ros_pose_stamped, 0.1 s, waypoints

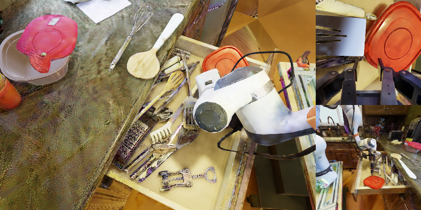R 387 -102 -118, -31 -63 -71, -32 -64 70, 36. Camera 593 288 514, 3 -45 -89, -100 -7 0
pose: {position: {x: 0.3873, y: -0.1021, z: -0.1178}, orientation: {x: 0.901, y: -0.210, z: -0.085, w: 0.371}}
gripper: {position: 0.0360}

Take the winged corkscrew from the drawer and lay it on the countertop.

pose: {position: {x: 0.3959, y: -0.0818, z: -0.0878}, orientation: {x: 0.898, y: -0.209, z: -0.087, w: 0.378}}
gripper: {position: 0.0420}
